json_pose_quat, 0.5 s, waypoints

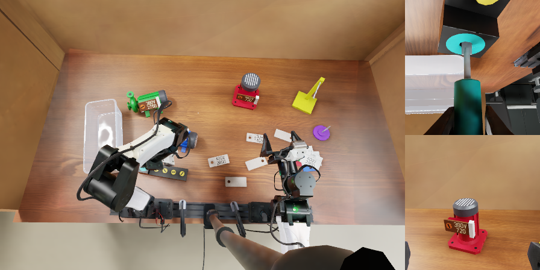R 242 -223 224, 99 15 3, 15 -99 -7, 95. L 159 270 115, -14 67 -73, -98 -21 -1, 22. Camera -37 23 930, 36 2 -93, 4 -100 -1
{"right": {"position": [0.242, -0.223, 0.224], "rotation": [0.080, -0.696, -0.029, -0.713], "gripper": 0.095}, "left": {"position": [0.159, 0.270, 0.115], "rotation": [0.234, -0.724, 0.582, 0.287], "gripper": 0.022}}

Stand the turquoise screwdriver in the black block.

{"left": {"position": [0.158, 0.269, 0.108], "rotation": [0.232, -0.723, 0.583, 0.290], "gripper": 0.000}}
